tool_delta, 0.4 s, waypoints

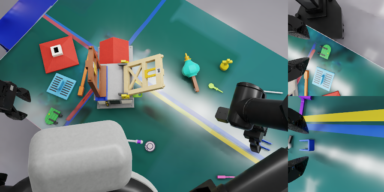R 455 1088 145, 46 86 -22, 42 0 91, 54. L -398 918 238, 12 99 -1, 12 0 99, 42. Camera 1114, 0 96 29, 100 0 0

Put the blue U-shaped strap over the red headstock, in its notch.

R500500511500500500501 L500500500500500500501
